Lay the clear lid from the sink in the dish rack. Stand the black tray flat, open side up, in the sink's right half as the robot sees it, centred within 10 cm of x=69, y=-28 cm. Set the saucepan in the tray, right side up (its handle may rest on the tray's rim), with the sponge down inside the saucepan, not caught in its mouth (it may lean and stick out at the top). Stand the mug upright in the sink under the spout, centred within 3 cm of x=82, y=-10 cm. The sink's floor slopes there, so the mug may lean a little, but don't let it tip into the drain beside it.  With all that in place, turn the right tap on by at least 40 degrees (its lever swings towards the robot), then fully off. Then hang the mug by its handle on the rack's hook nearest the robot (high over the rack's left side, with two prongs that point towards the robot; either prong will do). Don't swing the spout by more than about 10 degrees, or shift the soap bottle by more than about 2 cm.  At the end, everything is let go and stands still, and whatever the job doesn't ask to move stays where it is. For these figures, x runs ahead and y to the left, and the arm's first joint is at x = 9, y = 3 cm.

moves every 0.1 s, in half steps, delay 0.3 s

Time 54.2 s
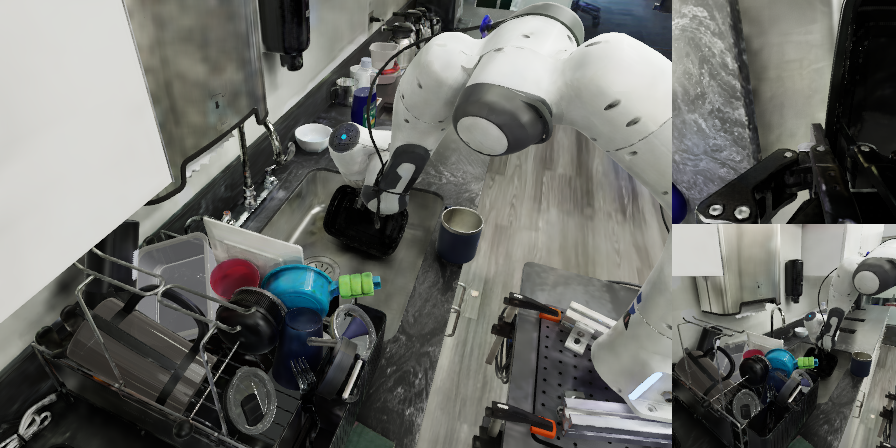C539 R525683503524582551459557429012e560555396

R502502455453516526490
R501504457455516525490
R504522466458516523490
R504536472458514523490
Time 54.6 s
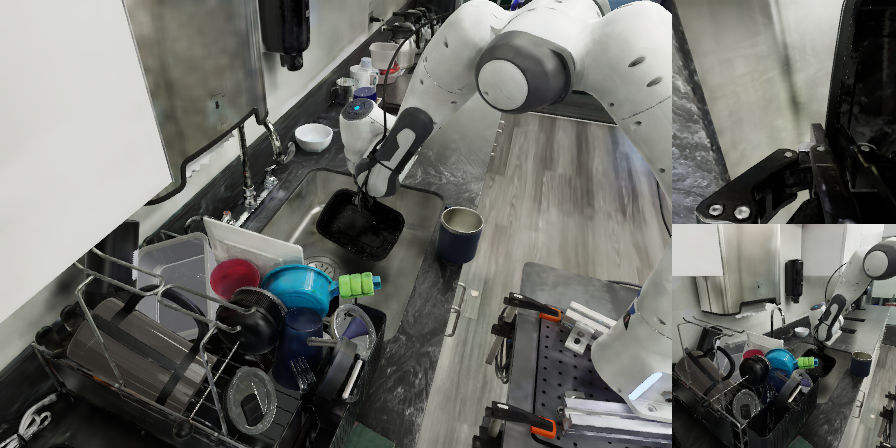C539 R523684496513595527445529422012e570548407

R505556485463514520490
R504568499469512518490
R503576507475510513490
R500562508482508508490
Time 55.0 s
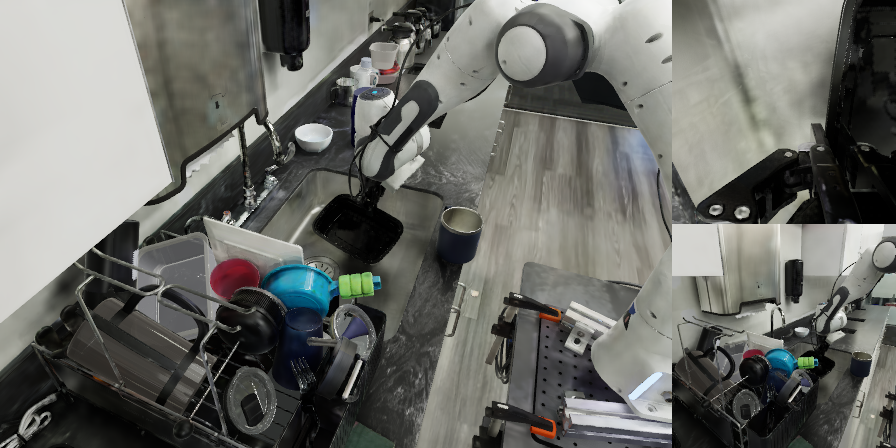C539 R523687490503600509439509422012e578548414

R496558507487506505490
R494550507489504504490
R496544507489504502490
R498542508491504502490
